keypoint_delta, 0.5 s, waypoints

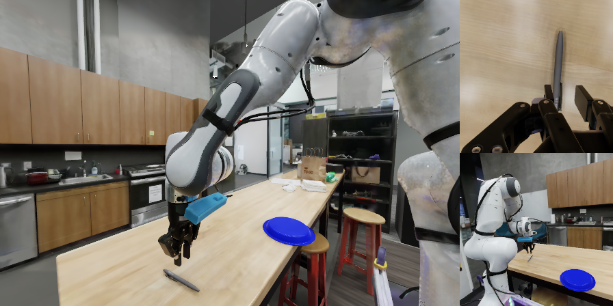R -127 320 417, 0 100 -1, -46 0 -89, 31. Camera 393, 0 6 100, 100 -2 0

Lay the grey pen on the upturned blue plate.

R499545499496500496500500504
